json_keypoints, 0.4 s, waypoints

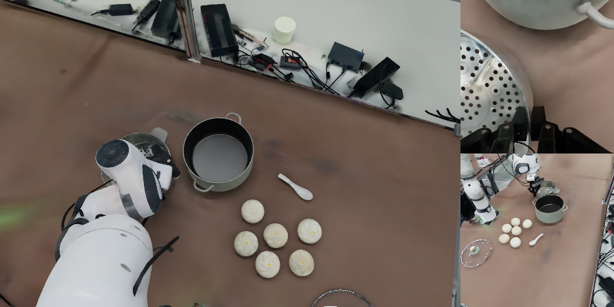R 354 347 89, 0 0 -100, -50 -87 0, 3. Camera 253 40 953, 34 13 -93, 34 -94 -1
{"arm": {"points": [354.4, 346.7, 208.7, 359.9, 356.5, 88.7, 348.6, 336.9, 88.7]}}

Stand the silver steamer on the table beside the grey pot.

{"arm": {"points": [351.7, 353.3, 186.8, 356.4, 362.4, 66.9, 346.2, 345.2, 66.8]}}
